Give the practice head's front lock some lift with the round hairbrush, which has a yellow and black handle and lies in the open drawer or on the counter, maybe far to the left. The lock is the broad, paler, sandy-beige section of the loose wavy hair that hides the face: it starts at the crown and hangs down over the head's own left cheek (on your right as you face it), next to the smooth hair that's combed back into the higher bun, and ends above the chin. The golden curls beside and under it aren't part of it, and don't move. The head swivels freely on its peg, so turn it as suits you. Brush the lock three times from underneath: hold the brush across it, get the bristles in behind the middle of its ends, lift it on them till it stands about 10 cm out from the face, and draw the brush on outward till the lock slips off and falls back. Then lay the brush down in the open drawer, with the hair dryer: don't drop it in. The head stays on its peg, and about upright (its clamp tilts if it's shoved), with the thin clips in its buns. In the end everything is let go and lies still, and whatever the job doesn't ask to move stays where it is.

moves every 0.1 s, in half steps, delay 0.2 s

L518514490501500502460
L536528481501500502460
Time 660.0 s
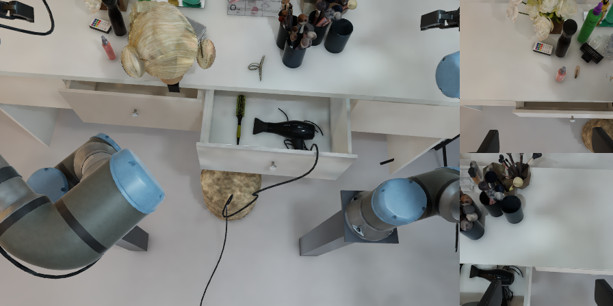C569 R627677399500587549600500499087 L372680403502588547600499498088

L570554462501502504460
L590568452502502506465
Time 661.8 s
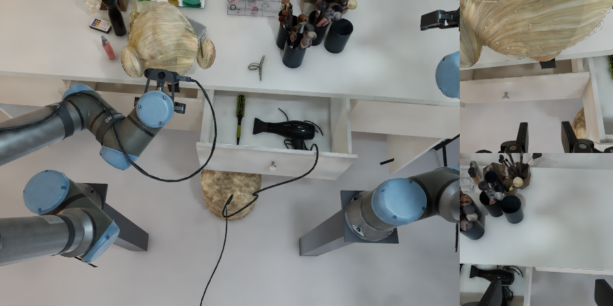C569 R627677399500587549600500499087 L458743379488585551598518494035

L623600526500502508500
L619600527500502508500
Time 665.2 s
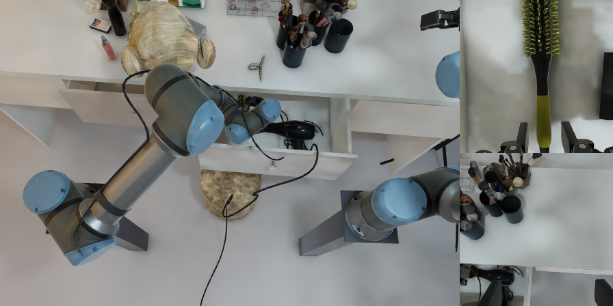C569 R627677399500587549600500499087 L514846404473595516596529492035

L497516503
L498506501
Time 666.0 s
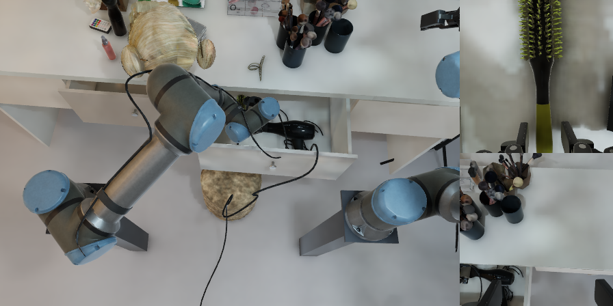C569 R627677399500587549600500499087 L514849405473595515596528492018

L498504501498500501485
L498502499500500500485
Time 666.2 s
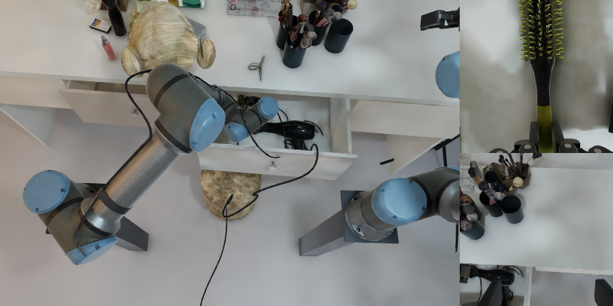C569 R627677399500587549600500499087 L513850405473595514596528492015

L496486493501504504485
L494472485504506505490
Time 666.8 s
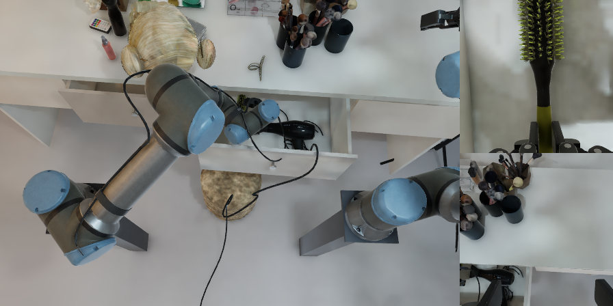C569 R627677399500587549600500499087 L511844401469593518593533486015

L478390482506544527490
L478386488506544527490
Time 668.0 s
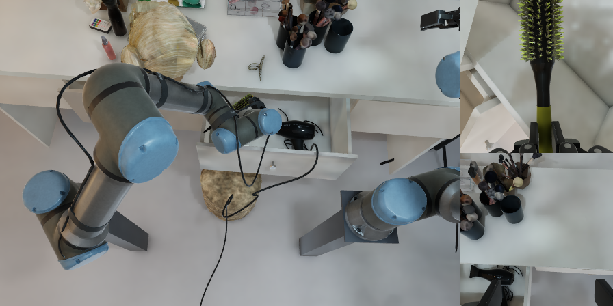C569 R627677399500587549600500499087 L490791388455582536546556431015

L416448442489498491490
L418448443492496488490
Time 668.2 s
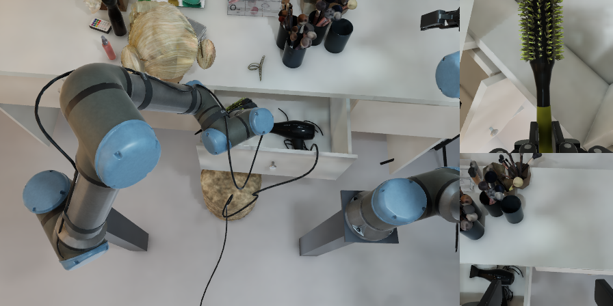C569 R627677399500587549600500499087 L483786382455583533545553428015

L413452447493490483490
L411454447495490483490
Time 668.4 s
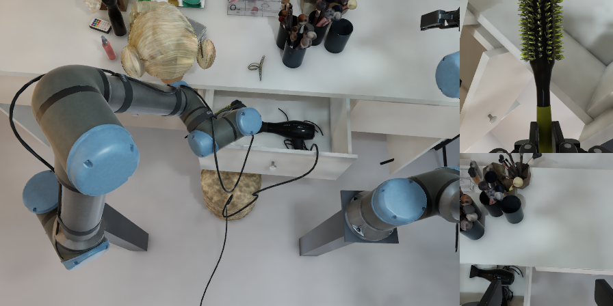C569 R627677399500587549600500499087 L475782377458586530548549427015

L406454451494486479490
L404454451496486478490
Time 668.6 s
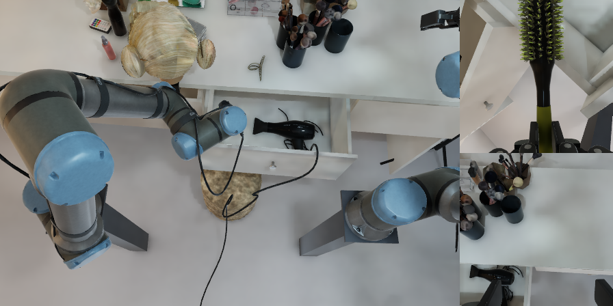C569 R627677399500587549600500499087 L467778372461588527553545428015

L397454455495482475490
L391454455495482475490
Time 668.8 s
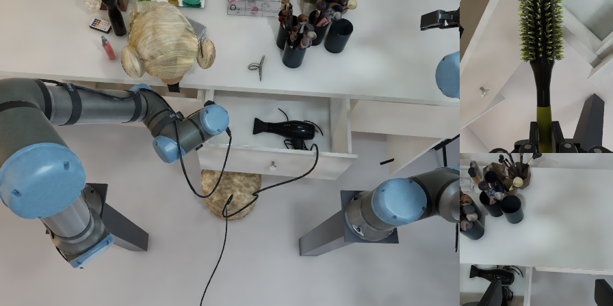C569 R627677399500587549600500499087 L458774368466591523559540430015

L382454462493476471490
L375452464493474471490
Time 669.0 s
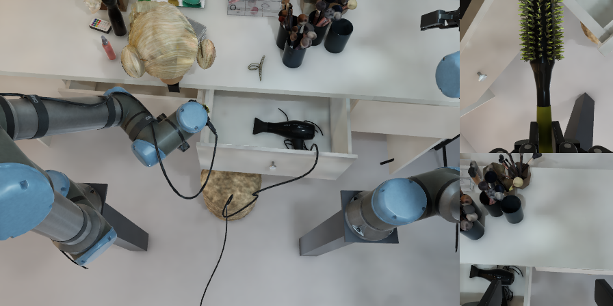C569 R627677399500587549600500499087 L448770364472594520566534433015

L380456482493472469490
L386460494493472471490
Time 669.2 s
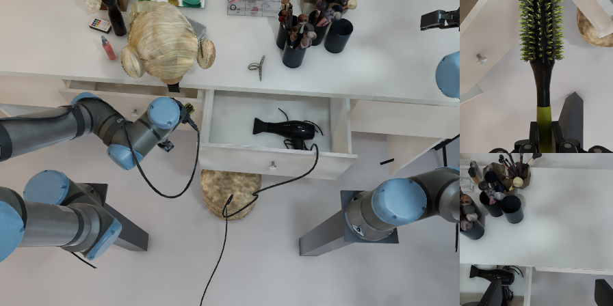C569 R627677399500587549600500499087 L437766360480597516574526438015

L402466513494472473490
L411468522495472475490
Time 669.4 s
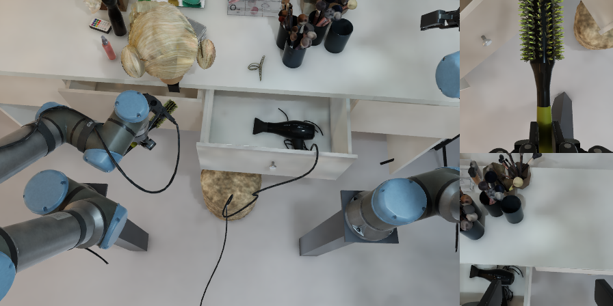C569 R627677399500587549600500499087 L427762359488599512581517444015

L420468538494472473490
L419466551495472470490
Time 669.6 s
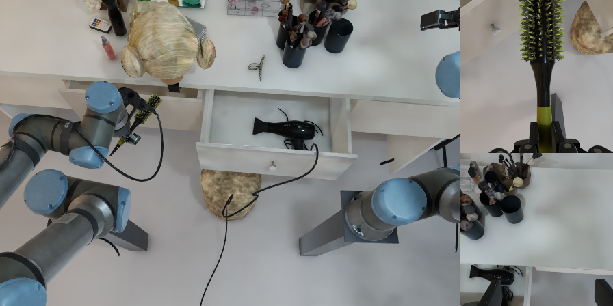C569 R627677399500587549600500499087 L418759361495599510587509451015

L423452579496470466490
L427440597497468461490
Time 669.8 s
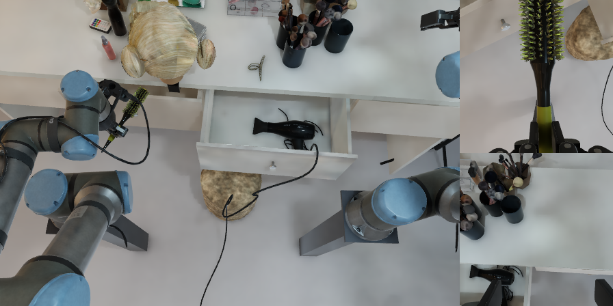C569 R627677399500587549600500499087 L411756365503600507591500459015

L450428619498472457490
L471426626500476456490
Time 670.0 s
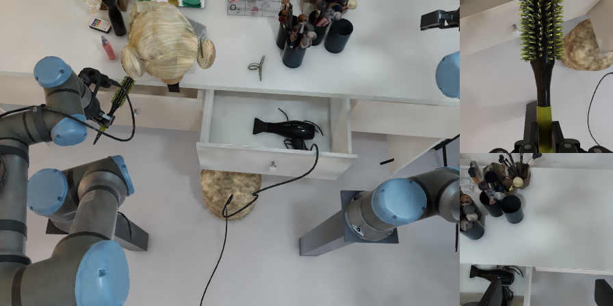C569 R627677399500587549600500499087 L405751373514599507594489468015

L497436630498484459490
L507450627495486462490
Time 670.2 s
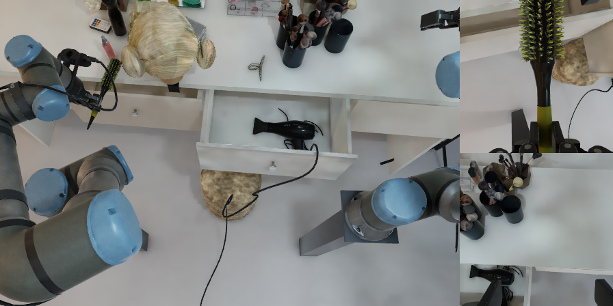C569 R627677399500587549600500499087 L401745385527596509594476475015

L515470612493492469490
L513482598493492475490
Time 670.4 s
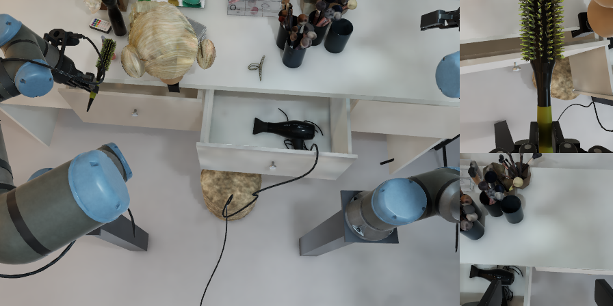C569 R627677399500587549600500499087 L401740396538592509591464480015

L512494574492494481490
L508496560494494485490
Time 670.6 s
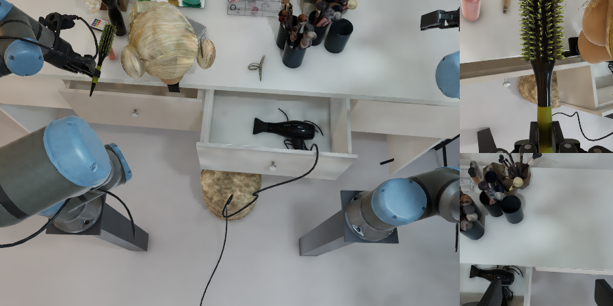C569 R627677399500587549600500499087 L403738406546589508588456483015

L505498532496498493490
L503498516
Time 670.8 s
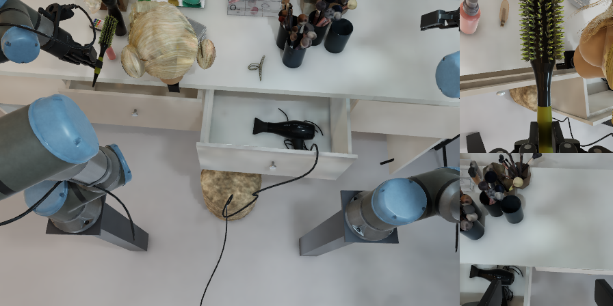C569 R627677399500587549600500499087 L403738411550586507586451486015

hold
hold
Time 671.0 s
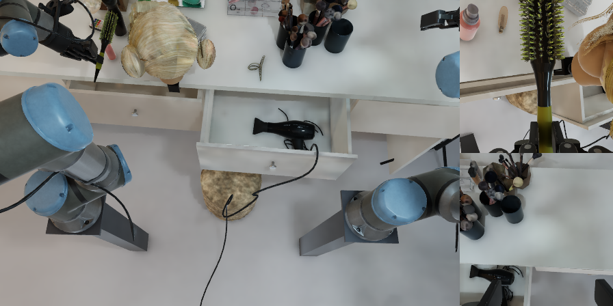C569 R627677399500587549600500499087 L404737413551586506586450487015

hold
hold
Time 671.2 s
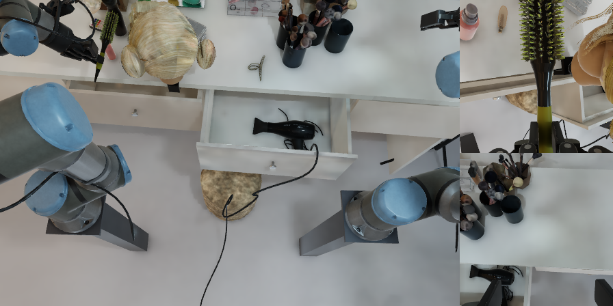C569 R627677399500587549600500499087 L404737413551586506586450487015

L497516497497512497490
L493534492494522495490
L489560484491540492490
L487572483491546490490
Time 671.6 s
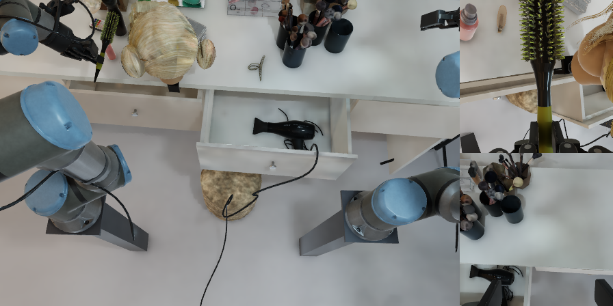C569 R627677399500587549600500499087 L403740413552585502584449482015

L510566478491544490490
L534552475492532494490
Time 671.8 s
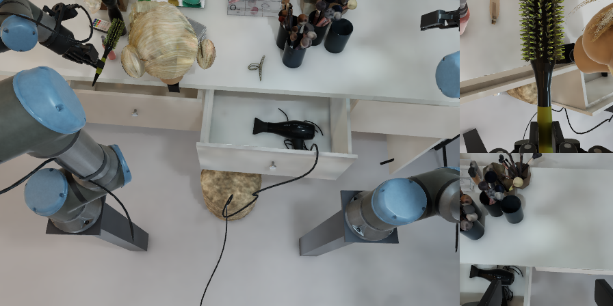C569 R627677399500587549600500499087 L402746411554584492579446472015

L565526472495518497490
L573514472498508499490
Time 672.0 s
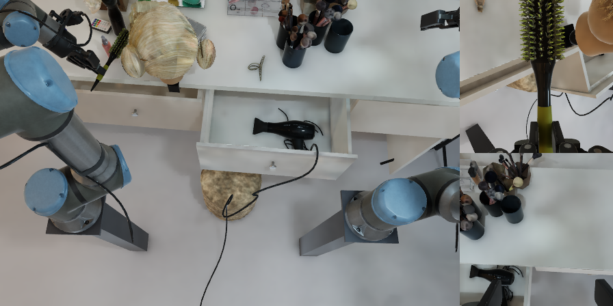C569 R627677399500587549600500499087 L404751409555582484575444465015

L561492480
L538480487
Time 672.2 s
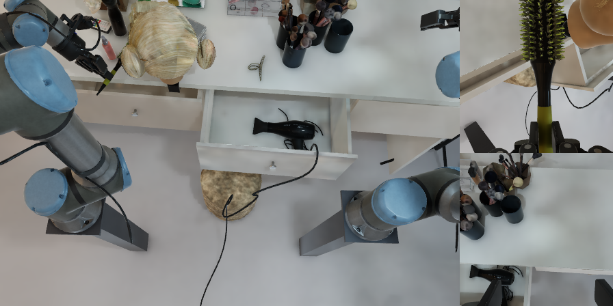C569 R627677399500587549600500499087 L411753407554582481573443463015

L508466498
L492458502
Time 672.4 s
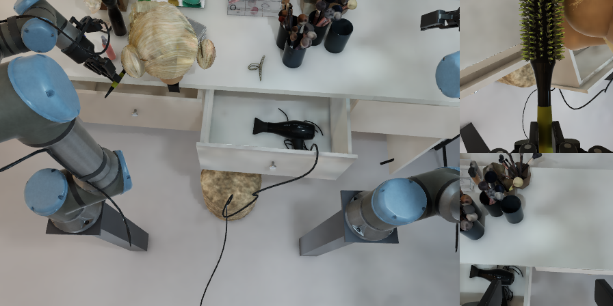C569 R627677399500587549600500499087 L415751405554582481573443463015

L483452507
L485452506
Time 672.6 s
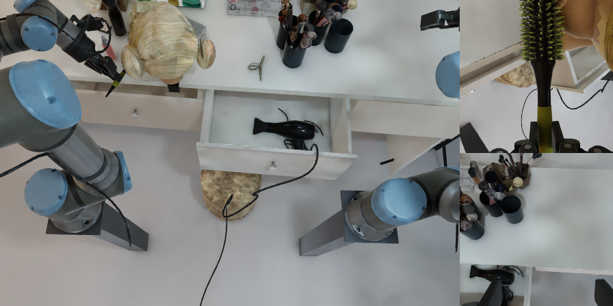C569 R627677399500587549600500499087 L415748406554582481573443463015

L489452505
L491452505
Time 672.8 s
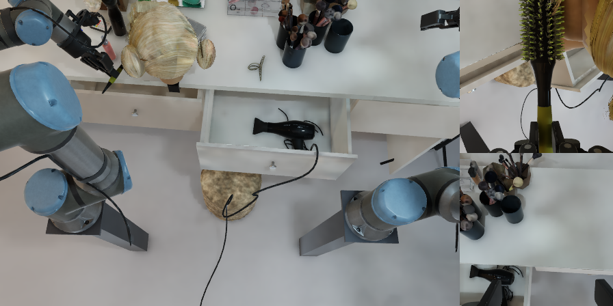C569 R627677399500587549600500499087 L413744406554582481573443463015

L490444507
L490436509
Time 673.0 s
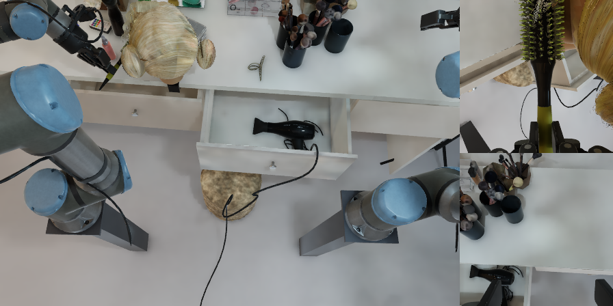C569 R627677399500587549600500499087 L413740407554582481573443463015

L491426513
L491420513
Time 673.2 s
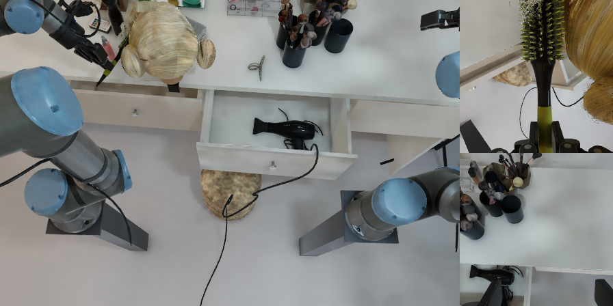C569 R627677399500587549600500499087 L412734408554582481573443463015

L494418514500488500490
L497420511500476500490
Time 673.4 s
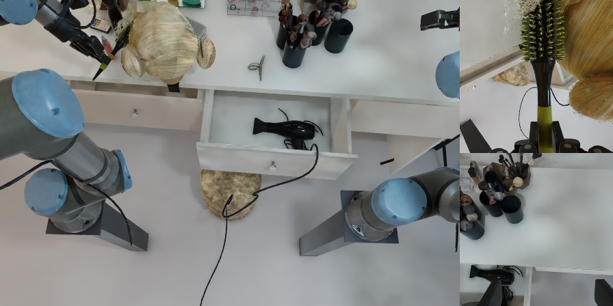C569 R627677399500587549600500499087 L411727409554582481573443463015

L505434509500464500490
L506446507500462500490
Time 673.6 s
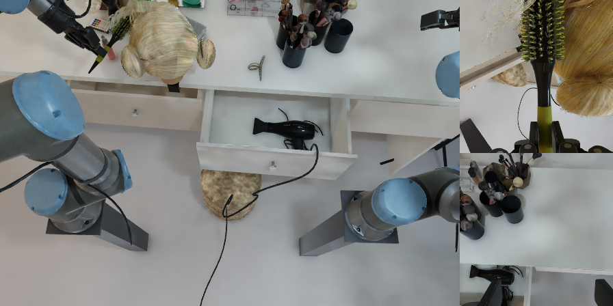C569 R627677399500587549600500499087 L411720410555582484575443467015

L507460502500464500490
L504466501502470499490
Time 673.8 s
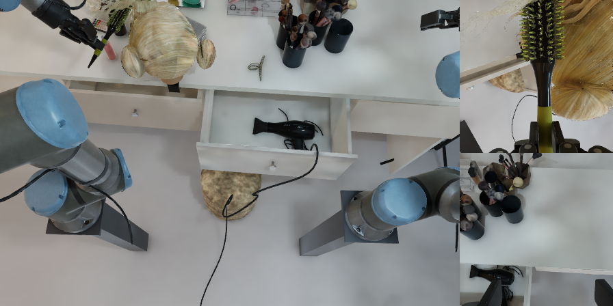C569 R627677399500587549600500499087 L411715411557582491579443476015

L502482501502482499490
L501492502500492500490
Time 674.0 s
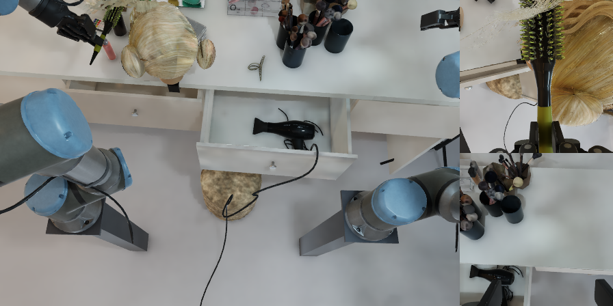C569 R627677399500587549600500499087 L412712411558582497580443484015

hold
hold
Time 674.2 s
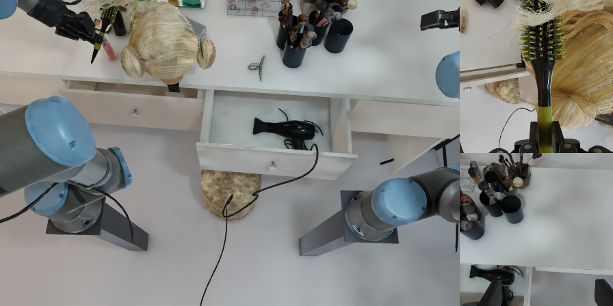C569 R627677399500587549600500499087 L412711411558582499581443487015

hold
hold
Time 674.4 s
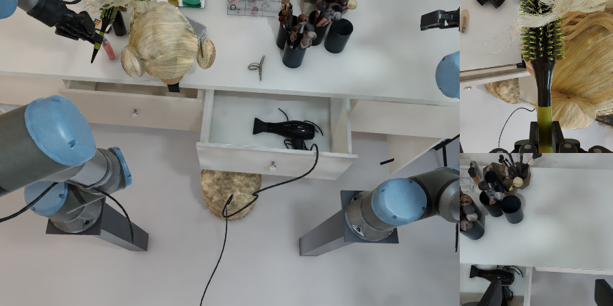C569 R627677399500587549600500499087 L412711411558582499581443487015

L477498494
L453498491
L421494488
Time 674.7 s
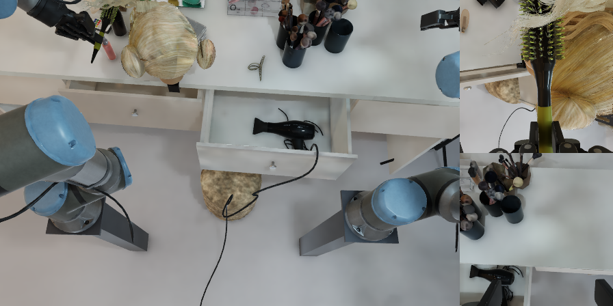C569 R627677399500587549600500499087 L411711411558582498581443487015

L408494486
L404500487500502500490
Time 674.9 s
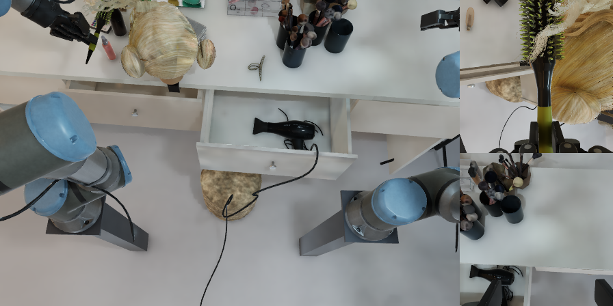C569 R627677399500587549600500499087 L405710410558582498581443487015

L406510486
L438538494500510500490
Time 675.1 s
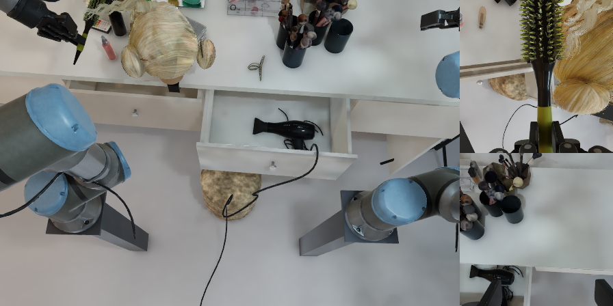C569 R627677399500587549600500499087 L396710408558582498581443487015

L464562498500514500490
L504602507500522500490
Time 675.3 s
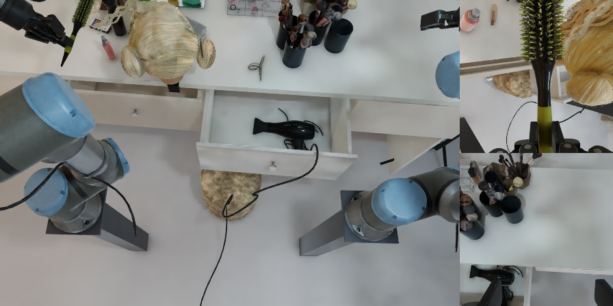C569 R627677399500587549600500499087 L389712407558582498581443486015

L520624513500524500490
L534640515500528500490
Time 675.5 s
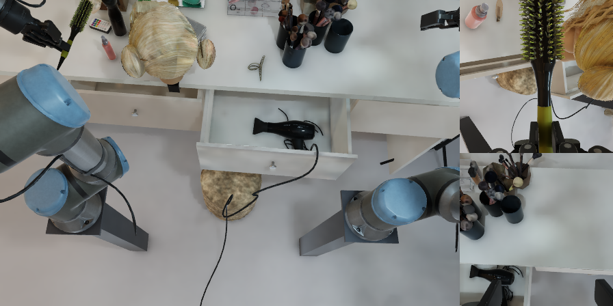C569 R627677399500587549600500499087 L388720408557582494580443481015

L534640515500528500490
L547620505500526500490
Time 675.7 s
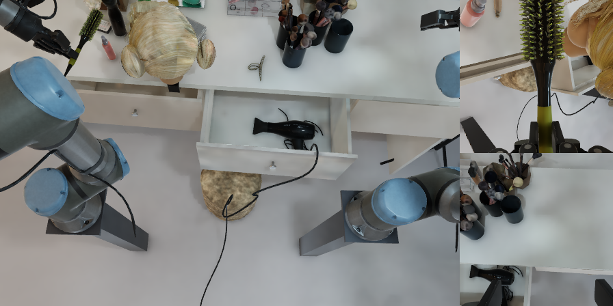C569 R627677399500587549600500499087 L391732409557582489578443474015

L558602499500522500490
L575562486500514500490
